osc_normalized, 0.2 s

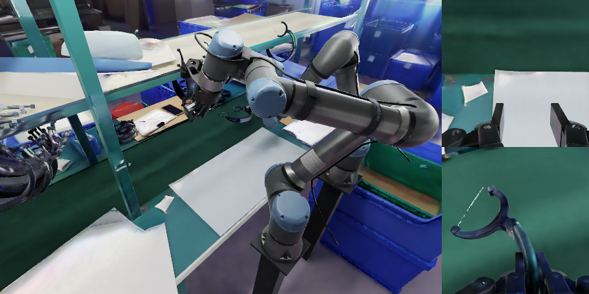R 650 -323 84, 65 -18 -74, -32 -95 -4, 13. L 380 309 421, 48 -2 -88, 0 -100 3, 42. Camera -170 732 842, 56 -55 -63, -70 -72 0

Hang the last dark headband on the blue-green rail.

[-0.169, 0.159, 0.198, 0.253, -0.108, 0.083, 1.00, 0.000, 0.000, 0.000, 0.000, 0.000, 0.000, 0.05]
